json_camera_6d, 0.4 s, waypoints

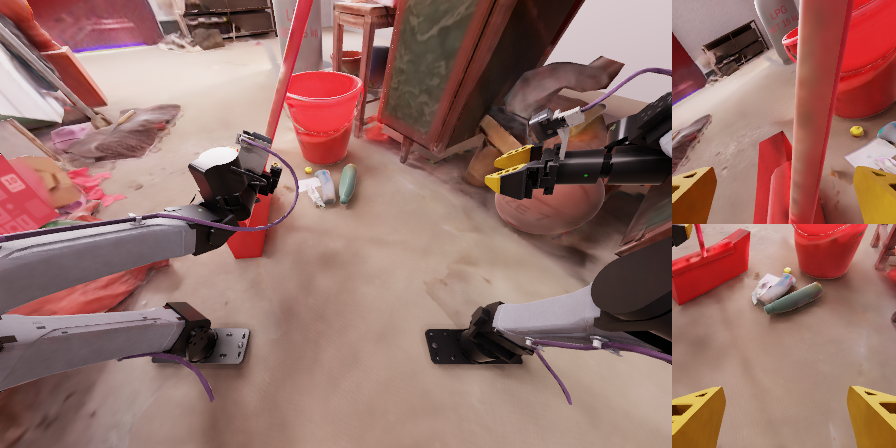R 332 -111 420, -68 -14 72, 64 -58 50, 70. L -201 -162 506, -7 -73 68, 90 25 36, 79. Camera 549, 1 -63 -78
{"right": {"position": [0.332, -0.111, 0.420], "rotation": [-0.345, -0.800, -0.491, 0.644, -0.583, 0.496], "gripper": 0.070}, "left": {"position": [-0.201, -0.162, 0.506], "rotation": [0.432, -0.633, -0.642, 0.899, 0.248, 0.361], "gripper": 0.079}}

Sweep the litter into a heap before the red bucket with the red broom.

{"right": {"position": [0.333, -0.111, 0.420], "rotation": [-0.351, -0.796, -0.493, 0.638, -0.589, 0.496], "gripper": 0.070}, "left": {"position": [-0.197, -0.122, 0.444], "rotation": [0.458, -0.697, -0.552, 0.885, 0.298, 0.358], "gripper": 0.080}}
